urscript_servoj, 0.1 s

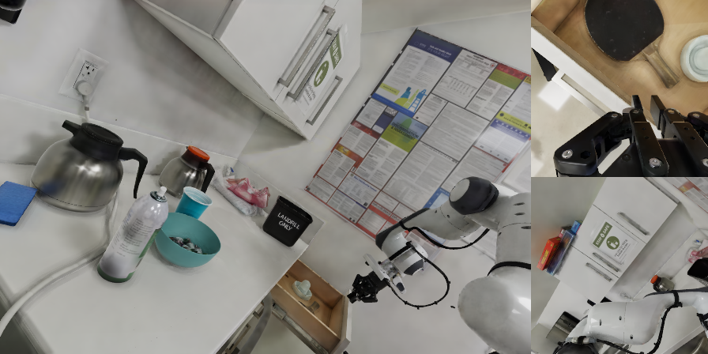R joints -45 39 -10 -107 34 136 31, 393 -470 1, 20 22 -95, 91 -39 10, 17. Camera 68 667 380, 70 -70 -14, -53 -65 54
servoj([-0.7899, 0.6743, -0.1810, -1.8622, 0.5864, 2.3737, 0.5482])
rq_move(206)

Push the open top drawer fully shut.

servoj([-0.9312, 0.6068, -0.1821, -1.9788, 0.7872, 2.2813, 0.6177])
rq_move(254)
